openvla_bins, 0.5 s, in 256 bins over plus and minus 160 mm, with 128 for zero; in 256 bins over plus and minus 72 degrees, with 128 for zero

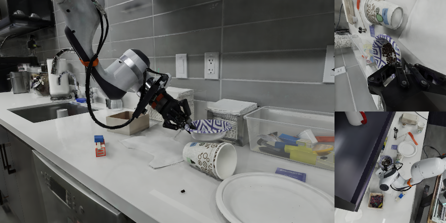R 80 58 751, 71 67 -21, -52 70 48, 13. Camera 288, -3 -97 -22

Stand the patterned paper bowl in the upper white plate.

128 128 127 128 128 128 41
